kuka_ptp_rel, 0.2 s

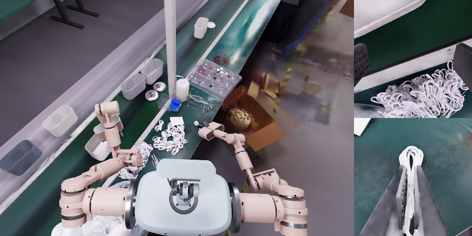R joints -68 82 71 -73 40 45 -32, 630 -128 20, 63 48 -61, 60 -80 -1, 6. L joints -128 -107 84 -104 25 137 -28, 434 416 147, 4 0 -100, 67 -75 3, 82. Camera -143 24 1270, 55 1 -83, 4 -100 1

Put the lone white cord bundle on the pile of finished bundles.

R: PTP_REL {A1 0.18, A2 0.00, A3 0.11, A4 -1.33, A5 -0.82, A6 1.25, A7 1.17}
R: GRIP(2.5)
